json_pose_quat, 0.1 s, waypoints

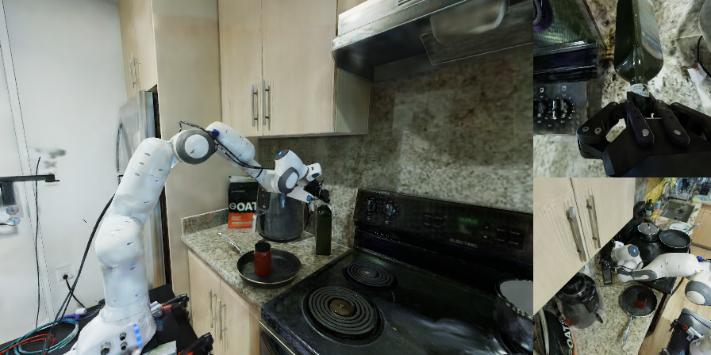R 823 -102 273, 74 -11 -67, 15 99 0, 29. Camera -36 -738 541, 61 78 -15, 79 -62 -1
{"arm": {"position": [0.823, -0.102, 0.273], "rotation": [0.406, 0.067, 0.911, -0.030], "gripper": 0.029}}

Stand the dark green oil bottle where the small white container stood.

{"arm": {"position": [0.824, -0.102, 0.269], "rotation": [0.404, 0.072, 0.911, -0.033], "gripper": 0.069}}
